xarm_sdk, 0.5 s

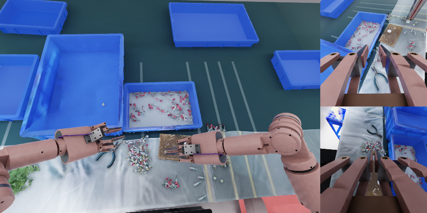R 491 25 175, 12 61 -78, 99 2 16, 3. L 555 201 194, 35 -62 -71, -91 -39 -11, 25. Camera 388 105 755, 43 -8 -90, -6 -100 6
right.set_servo_cartesian([490.6, 25.0, 175.4, 168.3, -37.1, 98.3])
right.set_gripper_position(36)
left.set_servo_cartesian([555.4, 200.8, 194.0, -171.3, -44.4, -72.8])
left.set_gripper_position(259)

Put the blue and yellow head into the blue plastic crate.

right.set_servo_cartesian([505.5, 74.0, 192.2, 165.5, -43.4, 100.2])
right.set_gripper_position(0)
left.set_servo_cartesian([507.3, 141.3, 193.3, -166.3, -44.1, -99.2])
left.set_gripper_position(268)
